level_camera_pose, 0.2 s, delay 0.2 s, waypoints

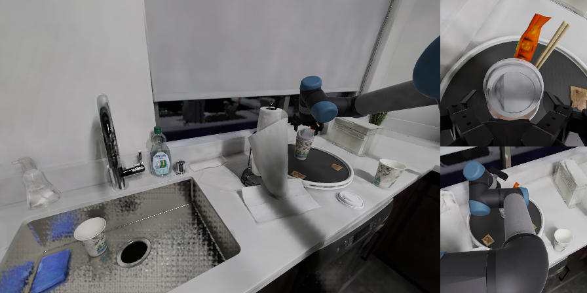R 454 293 857, 33 85 42, 79 0 -61, 85. Camera 465, 2 42 91, 100 -4 0
R613573464533585542579500439085

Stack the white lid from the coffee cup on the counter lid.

R615575466533585542578500438085
